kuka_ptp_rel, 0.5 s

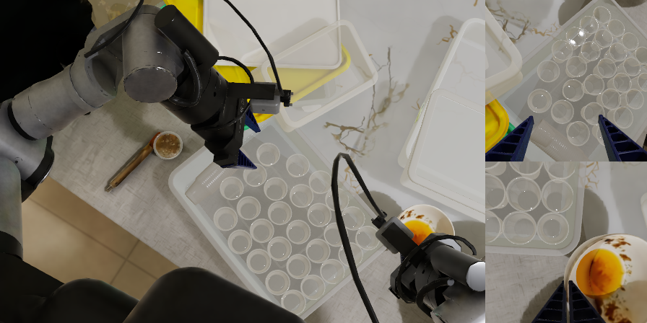R joints -84 -92 94 -129 -78 45 -100, 329 -236 111, 22 25 -94, 94 -31 14, 5. L joints -45 45 -20 -106 82 88 106, 370 69 168, 3 -60 -80, -91 -34 22, 69. Camera 147 -19 1065, 21 10 -97, 44 -90 0

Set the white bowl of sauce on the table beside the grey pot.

R: PTP_REL {A1 4.95, A2 2.82, A3 2.53, A4 4.61, A5 5.22, A6 -5.29, A7 0.32}
R: GRIP(0.0)
L: GRIP(70.2)
